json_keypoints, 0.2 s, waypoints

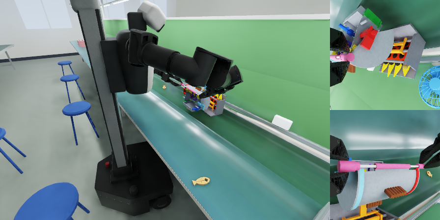R 408 -118 194, -13 71 -69, 99 17 0, 19. L 354 140 202, 73 -59 -35, 47 7 88, 15. Camera -78 -940 647, 23 83 -51, 96 -27 0
{"right": {"points": [422.6, -202.6, 277.2, 388.2, -120.9, 194.0, 427.0, -114.1, 193.8]}, "left": {"points": [267.0, 210.7, 243.2, 362.7, 140.9, 216.9, 346.0, 138.6, 186.1]}}

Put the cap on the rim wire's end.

{"right": {"points": [423.1, -204.9, 276.8, 394.8, -121.9, 193.9, 420.9, -117.2, 193.8]}, "left": {"points": [267.1, 211.0, 243.1, 362.0, 141.2, 215.1, 347.1, 139.1, 187.5]}}
